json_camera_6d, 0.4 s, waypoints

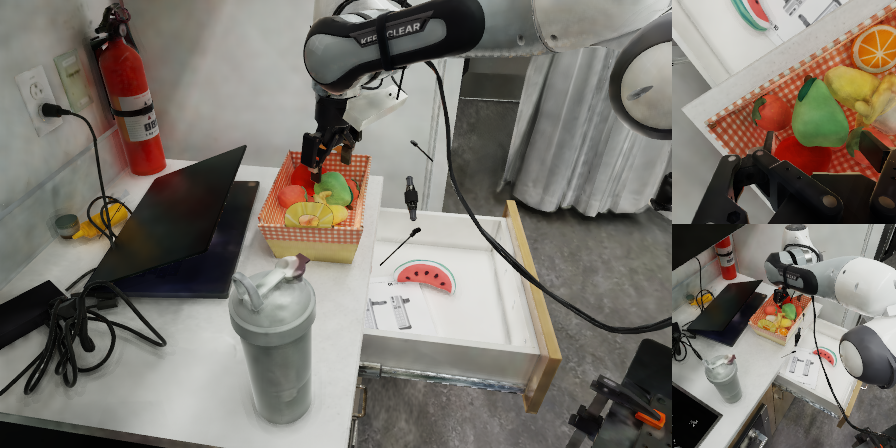R -9 -100 897, -6 78 62, -63 46 -63, 88. Camera 551, 1 -81 -59
{"arm": {"position": [-0.009, -0.100, 0.897], "rotation": [0.778, 0.428, -0.461, -0.626, 0.459, -0.631], "gripper": 0.088}}

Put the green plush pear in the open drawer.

{"arm": {"position": [-0.012, -0.072, 0.916], "rotation": [0.782, 0.439, -0.442, -0.619, 0.464, -0.634], "gripper": 0.088}}
